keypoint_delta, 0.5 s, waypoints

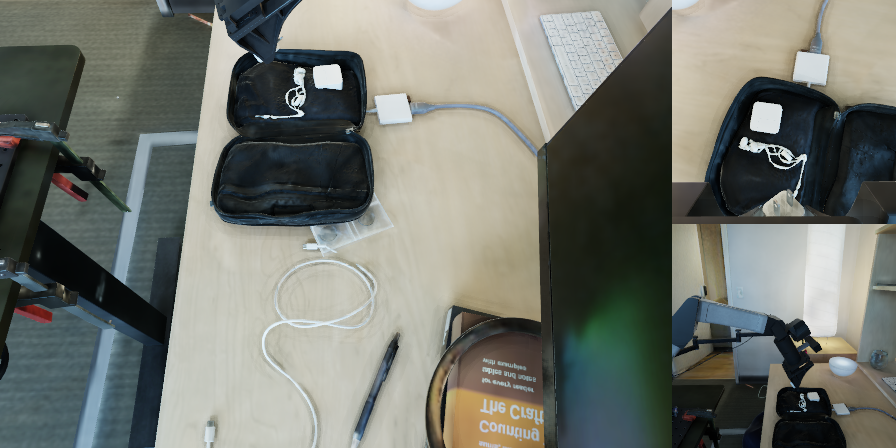R -96 405 480, 46 87 17, 28 4 -96, 33. Camera 542, 1 89 46, 100 -1 0

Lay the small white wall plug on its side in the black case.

R500552566465524440443519503
